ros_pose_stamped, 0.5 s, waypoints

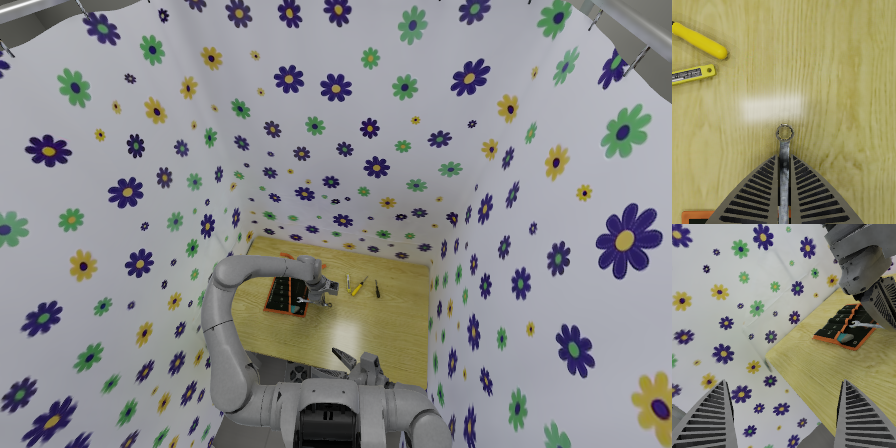R 169 31 185, 40 87 -30, 65 -50 -57, 119. L 446 64 43, -1 -9 -100, -99 15 0, 10. Camera -62 -25 1293, 62 2 -79, 3 -100 -1
right_pose: {position: {x: 0.1691, y: 0.0312, z: 0.1845}, orientation: {x: -0.781, y: -0.197, z: -0.374, w: 0.461}}
right_gripper: {position: 0.1192}
left_pose: {position: {x: 0.4457, y: 0.0638, z: 0.0431}, orientation: {x: 0.653, y: -0.756, z: 0.029, w: 0.033}}
left_gripper: {position: 0.0104}

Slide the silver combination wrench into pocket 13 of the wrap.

right_pose: {position: {x: 0.1691, y: 0.0311, z: 0.1844}, orientation: {x: -0.781, y: -0.196, z: -0.374, w: 0.460}}
left_pose: {position: {x: 0.4455, y: 0.0754, z: 0.0263}, orientation: {x: 0.655, y: -0.755, z: 0.027, w: 0.033}}
left_gripper: {position: 0.0045}
